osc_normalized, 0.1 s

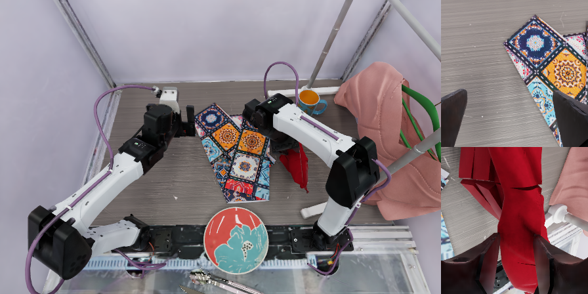R 268 -210 162, 24 -55 -80, -7 -83 55, 37. L 356 170 222, 90 -13 -42, -12 -99 4, 92. Camera -111 14 857, 49 2 -87, 0 -100 -3

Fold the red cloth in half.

[0.000, 0.000, 0.000, 0.000, 0.000, 0.000, 0.67, 0.000, 0.000, 0.000, 0.000, 0.000, 0.000, -1.00]
